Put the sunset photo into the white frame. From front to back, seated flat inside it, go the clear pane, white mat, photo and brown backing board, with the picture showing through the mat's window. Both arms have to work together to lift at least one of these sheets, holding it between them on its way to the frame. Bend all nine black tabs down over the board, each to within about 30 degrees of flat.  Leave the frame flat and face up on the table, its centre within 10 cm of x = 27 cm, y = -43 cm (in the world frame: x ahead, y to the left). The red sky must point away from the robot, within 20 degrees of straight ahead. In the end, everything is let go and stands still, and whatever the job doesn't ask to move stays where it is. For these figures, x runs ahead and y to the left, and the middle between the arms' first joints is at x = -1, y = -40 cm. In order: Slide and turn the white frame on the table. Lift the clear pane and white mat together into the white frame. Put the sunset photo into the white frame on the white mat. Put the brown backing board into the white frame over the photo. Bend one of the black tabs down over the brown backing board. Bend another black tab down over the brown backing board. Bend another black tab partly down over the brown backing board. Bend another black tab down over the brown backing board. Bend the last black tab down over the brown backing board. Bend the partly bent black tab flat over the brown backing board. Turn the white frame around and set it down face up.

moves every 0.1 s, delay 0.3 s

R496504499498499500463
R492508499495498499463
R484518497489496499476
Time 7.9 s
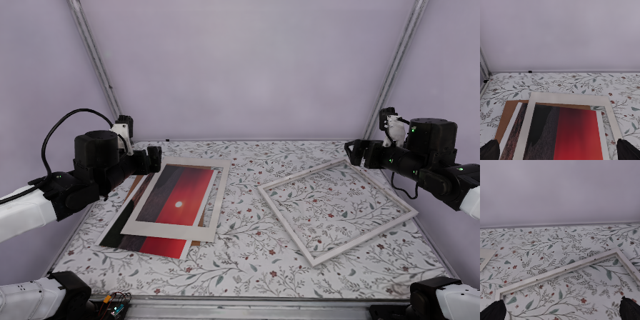C539 R583595380481535592597521512089 L435598379511528595599493490089

R476526496484494498500
R468528494481493497500
R467527493480493497500
R476518494485496498500
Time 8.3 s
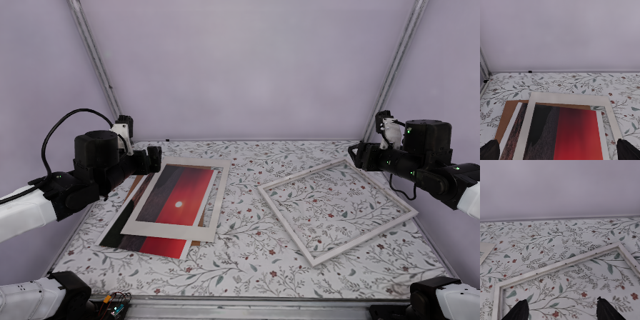C539 R580601380479544587597520514053 L435598379511528595599493490089

R477521494484496497500
R476522493483496497500
R478517495486497497500
R475521494485496496500
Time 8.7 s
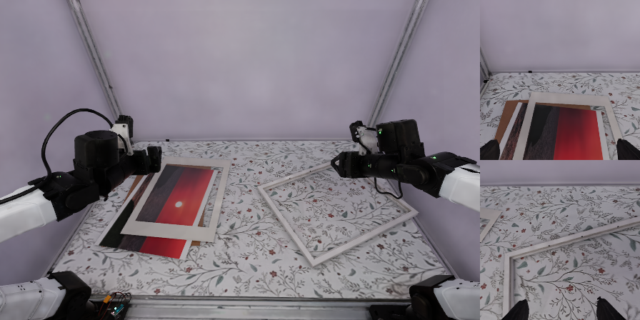C539 R572609378474559577596520518053 L435598379511528595599493490089

R475523492483496495500
R478517495486497496500
R476520494485496495500
R475523492484496494500
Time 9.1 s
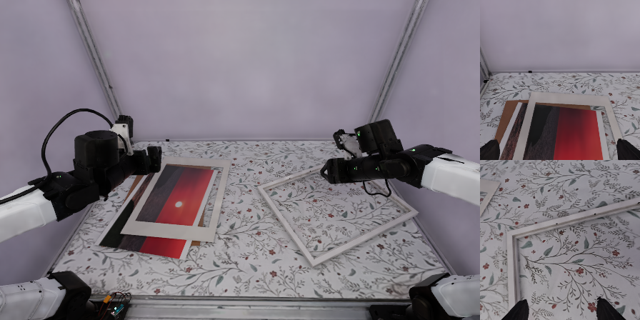C539 R564618376473573563596518520053 L435598379511528595599493490089

R477518493486497494500
R474522492484496493500
R475524491483496492500
R479518493486497493500
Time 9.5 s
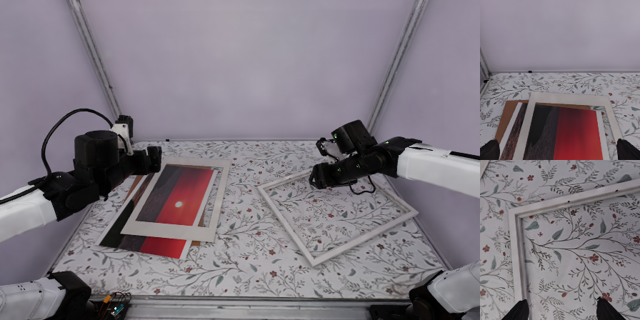C539 R556626375474583549596516523053 L435598379511528595599493490089

R476523491485496491500
R476525488483496490500
R478519490486496492500
R477523489485496490500
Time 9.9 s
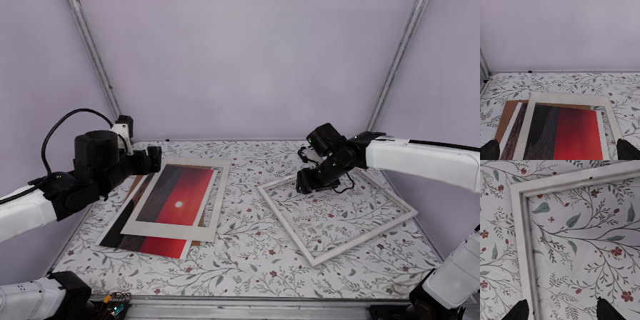C539 R549634374479591535596512525053 L435598379511528595599493490089

R481523486485497489500
R479519488485497490500
R482519487486497490500
R488516487488498491500
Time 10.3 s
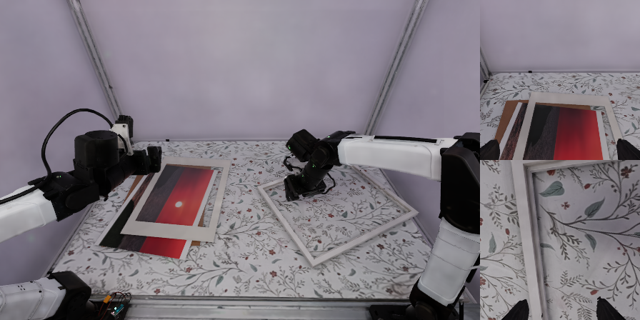C539 R541641373486597521595507529053 L435598379511528595599493490089

R491511488489498492500
R492509488491498493500
R494507488492499494500
R496505488493499494500
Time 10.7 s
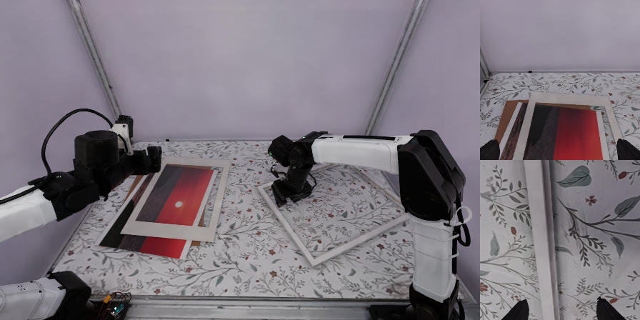C539 R535647372493599511595503532053 L435598379511528595599493490089

R496504489493499495500
R495504491494499495500
R495505491494499495500
R496505490494499495500
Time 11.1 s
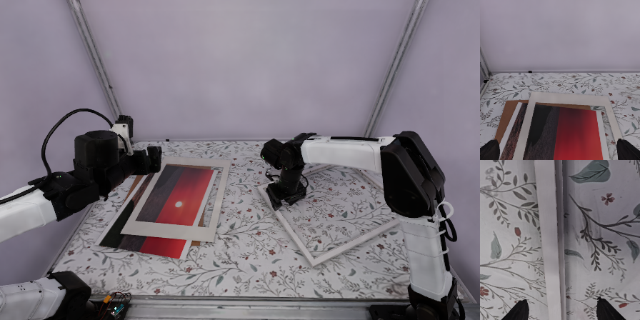C539 R533650372496600507594501534053 L435598379511528595599493490089

R498503490495500496500
R499500490495500497500
R500498491496500497500
R500498492497500498500
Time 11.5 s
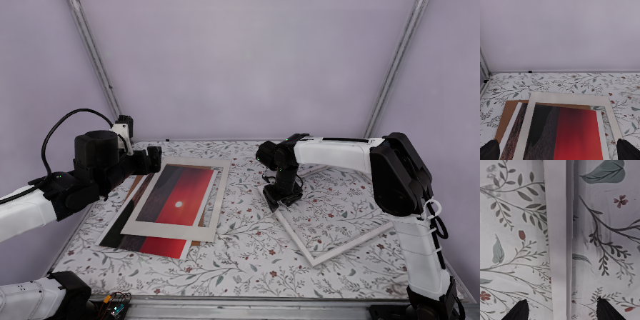C539 R531651372499600504594500535053 L435598379511528595599493490089

R500499492497500498500
R501500492497500498500
R501500493497500498500
R500500495
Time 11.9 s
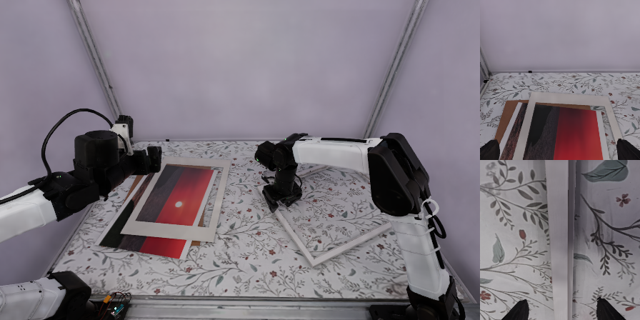C539 R531651371499600503594499535053 L435598379511528595599493490089

R500500497
R500500499
hold
hold
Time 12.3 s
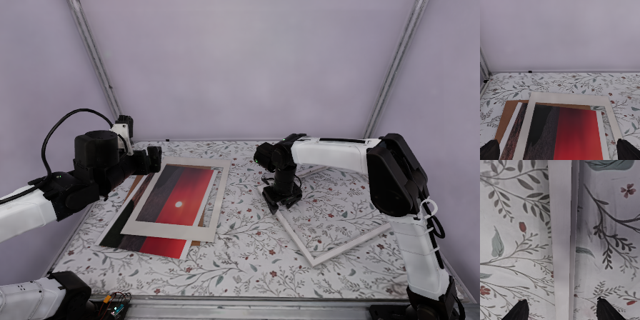C539 R531651370502600501594498535053 L435598379511528595599493490089

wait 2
R499503501
R499507501
R499511501
R499514502
R499515501
R501517500
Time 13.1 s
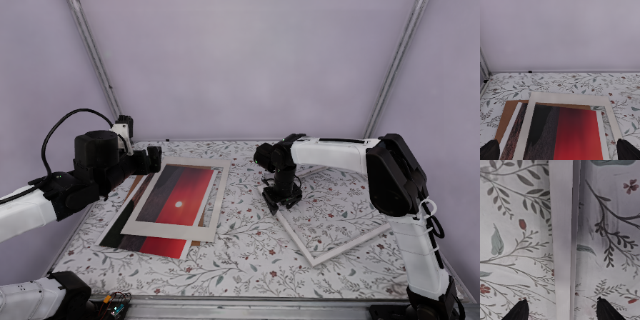C539 R531652369502600500594498535053 L435598379511528595599493490089

R501515499
R502515499
R501515499
R502514498
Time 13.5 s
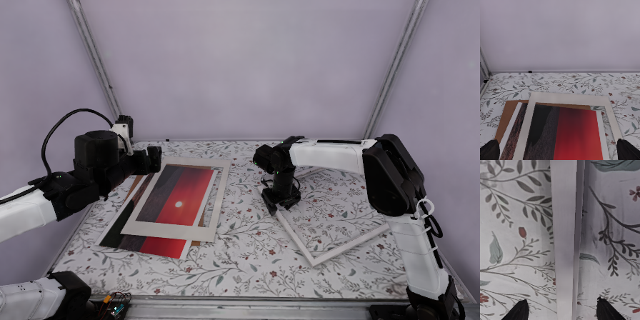C539 R531654370501600501594499535053 L435598379511528595599493490089

R502512498
R502509498
R501507498
R502507498
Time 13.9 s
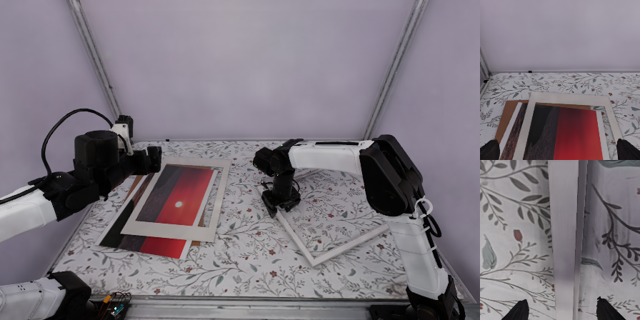C539 R531656370501600500594499535053 L435598379511528595599493490089

R502506498
R501504499
hold
hold
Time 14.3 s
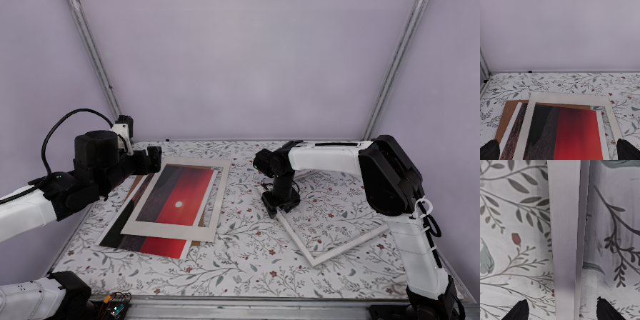C539 R531658369501600500594499535053 L435598379511528595599493490089

hold
hold
hold
hold
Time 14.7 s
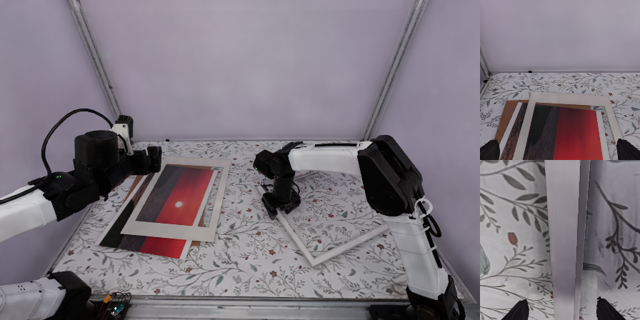C539 R531658370501600501594499535053 L435598379511528595599493490089

R501500500500501500460
R500500500500500500460
R500500500500500500461
R500500500500500500485
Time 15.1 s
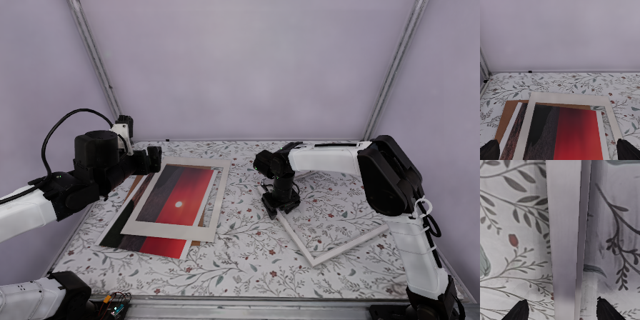C539 R531658370501600501594499535039 L435598379511528595599493490089

R501500500500500500486
R500500500500500500486
hold
R501500499
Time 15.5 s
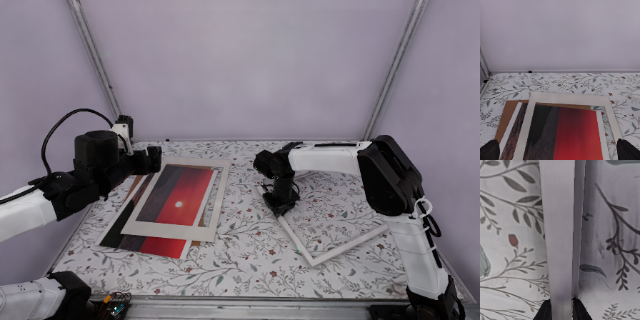C539 R531659370501600501594499535015 L435598379511528595599493490089

R500500496
R500499493500499500490
R500499486500496500490
R500499479500494500490
R501499470500490500490
R502499465500487499490
R504499463499483499490
R505498464499480499490
R507498466500477499490
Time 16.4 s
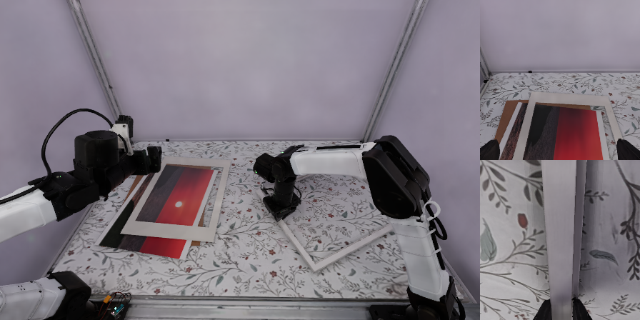C539 R531658363500600502592499539015 L435598379511528595599493490089

R509499467500475499490
R509499467500474499490
R509499469500474499490
R509499469500473499490
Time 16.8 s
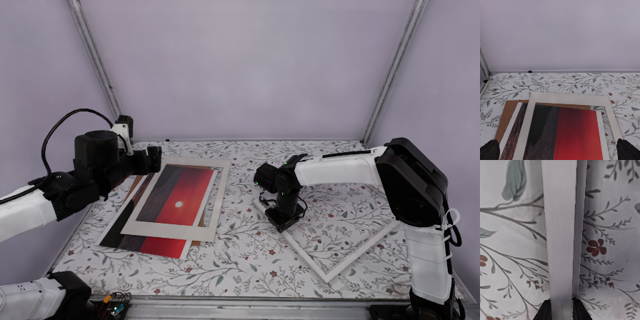C539 R532658354500600501586499551015 L435598379511528595599493490089

R509499469500473499490
R509499469500473499490
R509499470501473499490
R507499478501479499490
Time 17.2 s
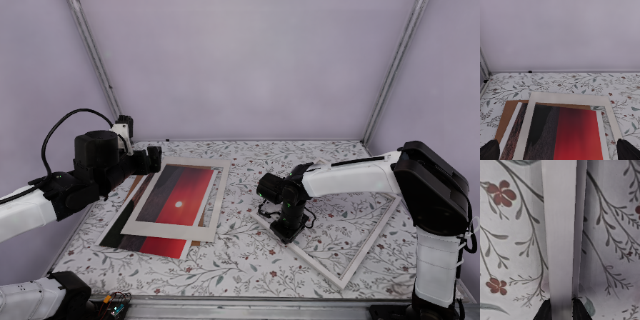C539 R534658344500600501572499569015 L435598379511528595599493490089

R506499482501481499490
R505499485501483500490
R506499485501483500490
R506499487501485499490
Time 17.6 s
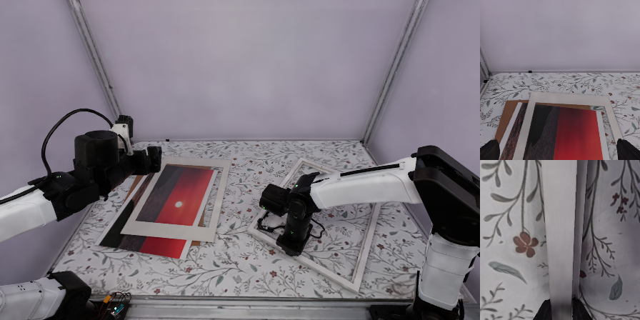C539 R536659336500600501559499581015 L435598379511528595599493490089

R504499489501486499490
R504499491501487499490
R505499489501487499490
R505499490501488500490
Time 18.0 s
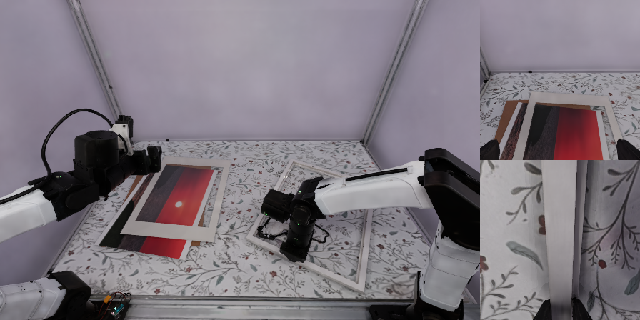C539 R537659332500600501551499586015 L435598379511528595599493490089

R505499490501488500490
R505499492501489500490
R504499494501491499490
R503499496501492499490
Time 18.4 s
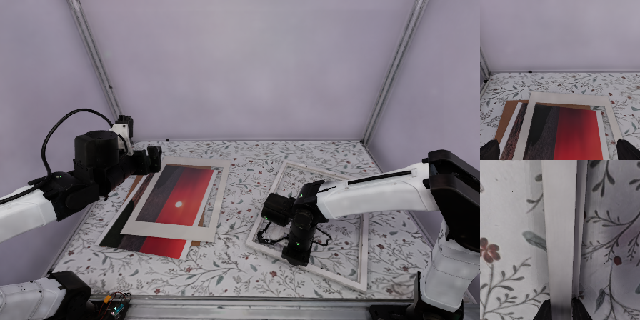C539 R538659330500600501545499589015 L435598379511528595599493490089

R503499498501493499490
R503499498501494499490
R503499498501494499490
R503499498501494499490
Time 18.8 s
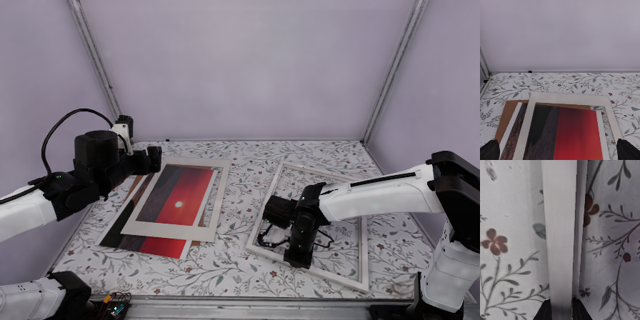C539 R538659328500600501542499591015 L435598379511528595599493490089

R503499498501494500490
R502499499500496500490
R502499500
hold
hold
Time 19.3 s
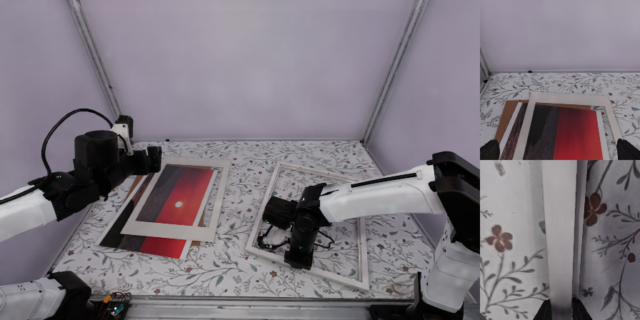C539 R538659328500600501539499592015 L435598379511528595599493490089

hold
hold
hold
hold
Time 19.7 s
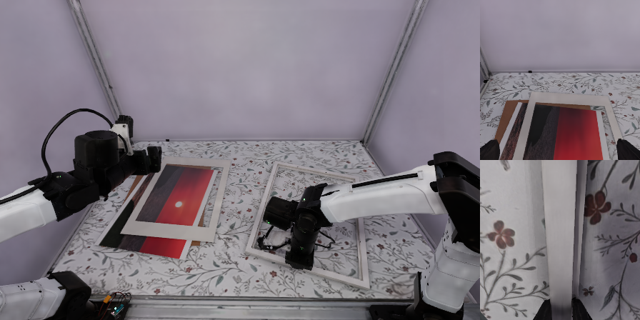C539 R539659328500600501537499593015 L435598379511528595599493490089

R501499501500501500516 L499502500499501502500
R501499501500501500516 L498504501498501505500
R501496500500501500514 L495510501495503511500
R500491501 L492515502492504516500
R497482503501501501500 L489519503490505522500
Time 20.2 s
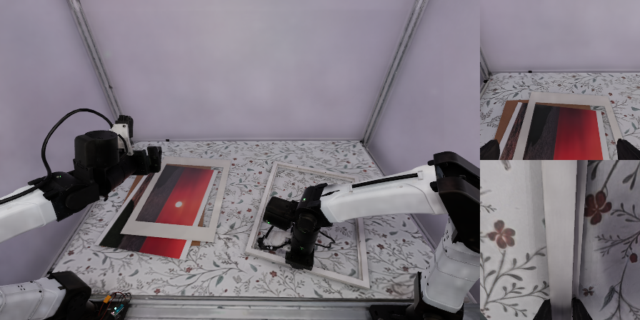C539 R539659327500600501536499593029 L435598379511528595599494490089

R495473505501500502500 L489520503489506525500
R486467511502495505500 L490517503489508526500
R479464518503490508500 L490513504489509525500
R473468523503484510500 L490512504488511525500
